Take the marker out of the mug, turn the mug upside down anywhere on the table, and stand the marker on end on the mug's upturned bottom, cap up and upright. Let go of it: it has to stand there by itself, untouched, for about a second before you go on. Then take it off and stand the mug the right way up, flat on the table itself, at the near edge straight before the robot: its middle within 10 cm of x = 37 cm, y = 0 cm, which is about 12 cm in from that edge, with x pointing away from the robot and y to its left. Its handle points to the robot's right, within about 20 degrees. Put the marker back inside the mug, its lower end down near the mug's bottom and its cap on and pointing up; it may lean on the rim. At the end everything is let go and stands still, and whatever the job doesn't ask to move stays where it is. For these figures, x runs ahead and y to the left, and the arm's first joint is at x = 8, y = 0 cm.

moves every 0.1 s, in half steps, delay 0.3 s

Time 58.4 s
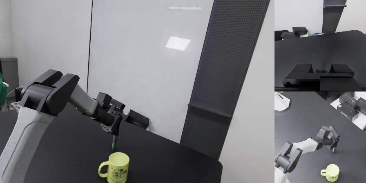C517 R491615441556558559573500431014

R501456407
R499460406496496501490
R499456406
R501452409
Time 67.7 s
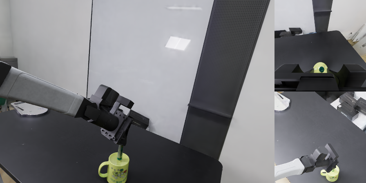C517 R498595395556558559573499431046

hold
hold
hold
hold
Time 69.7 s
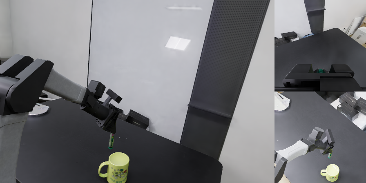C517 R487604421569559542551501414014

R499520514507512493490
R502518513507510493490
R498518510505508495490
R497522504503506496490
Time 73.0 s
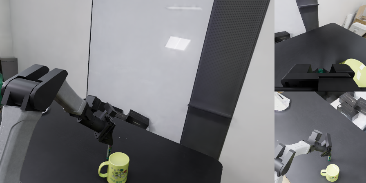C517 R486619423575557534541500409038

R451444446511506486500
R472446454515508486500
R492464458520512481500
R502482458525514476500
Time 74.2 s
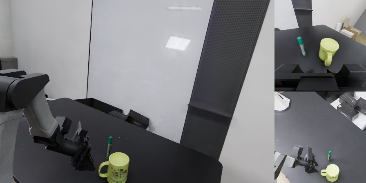C517 R473629393587541528535489407047

R501478494521508486500
R502480498519508487500
R502482500516506489500
R502484500516506489500
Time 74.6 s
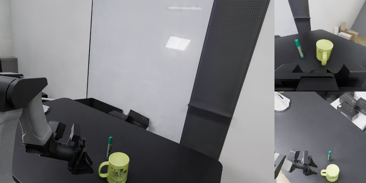C517 R473627390591532528531495405047

R502484500516506491500
R502486500514504490500
R502484502514504492500
R503482507513504494500
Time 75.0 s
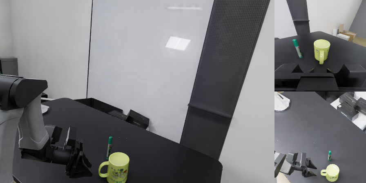C517 R472628388592527527529496404047

R504478513513502496500
R503478517513502496500
R501480514511502496500
R502482513509502498500
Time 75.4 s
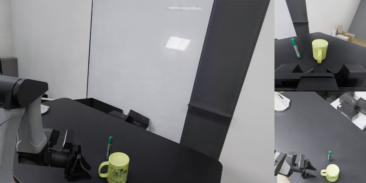C517 R472629386593524527528497404047

R502486511507502497500
R502488511
R502490511
R500492510
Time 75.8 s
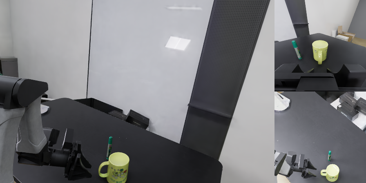C517 R472628387594523527528499404047

R500494508
R499496506
hold
hold
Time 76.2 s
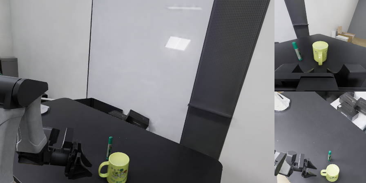C517 R473627388594522527527500404047

hold
R522504504
R539508509
R548512513
R534514513
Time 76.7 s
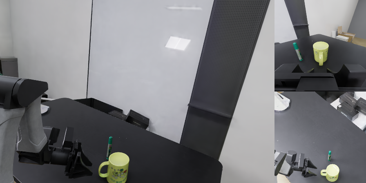C517 R473626388594521527527501404047

R525510517500492502500
R521506520502490502500
R525510517502492502500
R524512513500494502500
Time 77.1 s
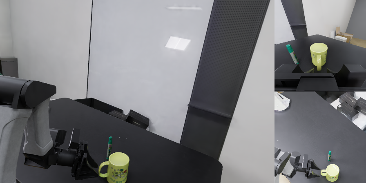C517 R479627389595521525525500403047

R520512514499494504500
R518510512499494504500
R521512510499494504500
R519514508498494502500
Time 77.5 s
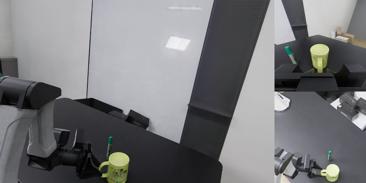C517 R482628390595520525526500403047

R511516506498494502500
R505512507498494502500
R503508507500494502500
R503508505
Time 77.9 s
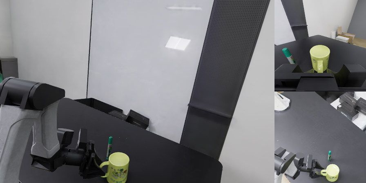C517 R485628391594520526526500404047

R504510503
R504510501
R502510498
R500508498
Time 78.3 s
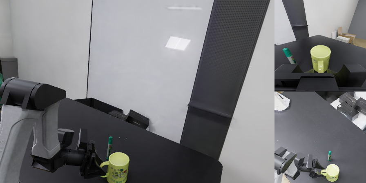C517 R485628391594520527527501404047

R498506498
R498504498
R501502496
R501502496
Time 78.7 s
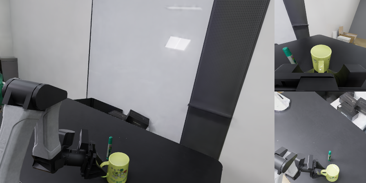C517 R485629392594521528529501404047

R501502496
R499502496
hold
R499502496
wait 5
R500500500500502500460
R500500500500502500460
R498468498495504513469
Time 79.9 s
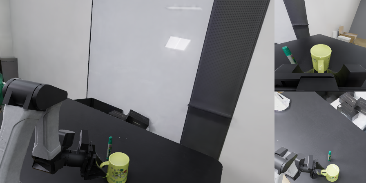C517 R485629391593521528529501404047

R497436493493508527486
R495424493490510541486
R497426495493514546486
R492448490488514551490
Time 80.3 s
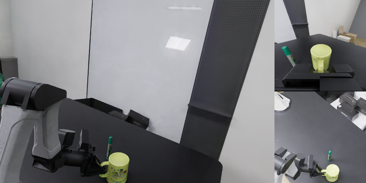C517 R485627390592527527529498404015

R484470477482512554490
R482478468481514556490
R481468470488514555490
R483456481494516552490
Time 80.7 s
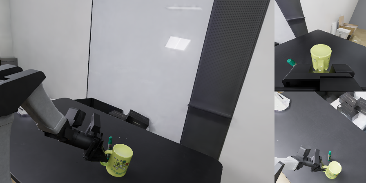C517 R485617392585548520523501403015

R484448489499516549490
R485450493501516547490
R485460493501514549490
R483470491499514551490
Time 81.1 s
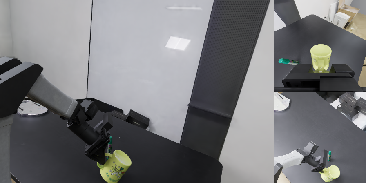C517 R483614388569572509515498401015

R482474488498512553490
R481472492501512551490
R480470496503512551490
R480472498505512550490
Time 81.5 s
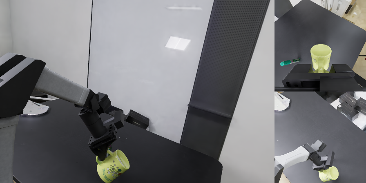C517 R483611386549587503508499400015

R480474500505512550490
R478478498507512550490
R478478500506512552490
R478480500508510552490
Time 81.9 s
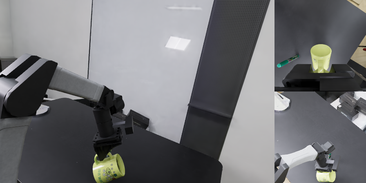C517 R481610384526597499501498400015

R477482502510510553490
R477482502510510553490
R475482501512508553490
R478488506511504539490
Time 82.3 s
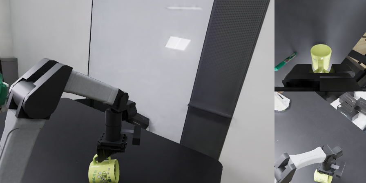C517 R481612383501600498492498400015

R480492508510502524490
R482492511510500512490
R486492512509498508490
R488498510509498506490
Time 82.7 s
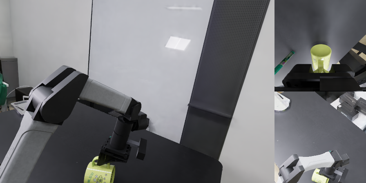C517 R480614382481598500488497401015

R488502508507498505490
R488504508507500505490
R490502508505500505490
R490498508505500505490
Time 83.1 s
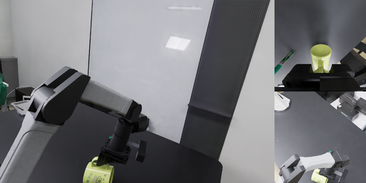C517 R479616382481598501488499401015

R492498509505500505490
R492498509505500505490
R492498509505500505490
R493498507505500505490
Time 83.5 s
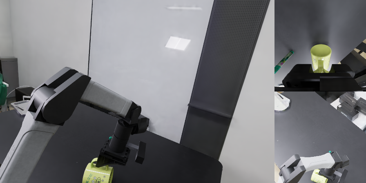C517 R479616383480598502488499401015

R493498507505500505490
R493498507
R495498503
R496496501
R498496500
R498496500
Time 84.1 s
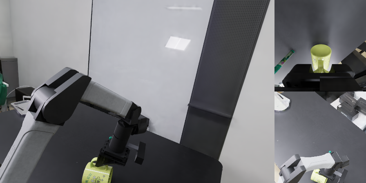C517 R478616383478598504488501401015

R498496500
R498496500
R498496500
R498496500
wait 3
R498496500500500500524
R500498500500500500524
R502492500497500483523
R508490500496500467500
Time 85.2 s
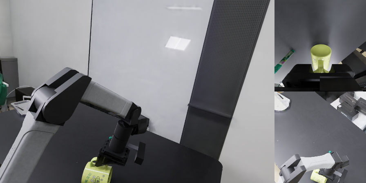C517 R478616383478597504488501401015

R514488499495500450500
R520486500495502442500
R530492502493504438500
R538498501493506438500
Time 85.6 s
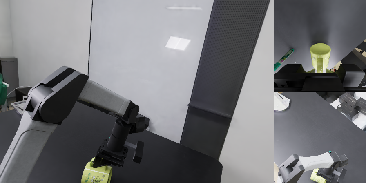C517 R476614383484599502490501401039

R540504502494508436500
R541504500494510436500
R540500502494510434500
R542496504497510432500
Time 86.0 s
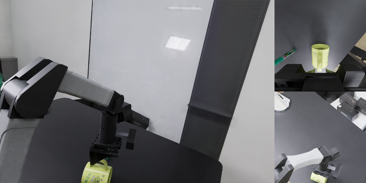C517 R475613383507600500492500400039

R544494506498510433500
R544492504498510433500
R546492505498510433500
R544490504501510431500
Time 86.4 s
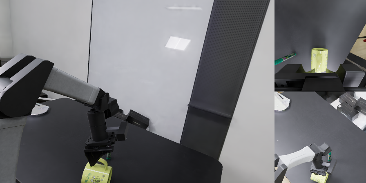C517 R475613382532595496493498400039

R542490504501510431500
R540488505503510431500
R541486508505510432500
R539488507505510432500
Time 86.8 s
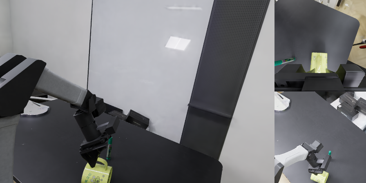C517 R476615382556583493493496400039

R538490505505510432500
R535494507505510432500
R532496504504508448500
R528492503505508462500
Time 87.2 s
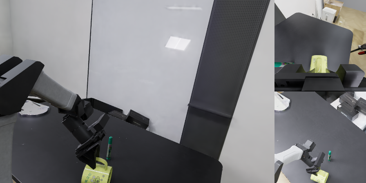C517 R478615382576565492492497400039

R526486505507508473500
R521488506508506479500
R518492503505504485500
R516494503505504487500
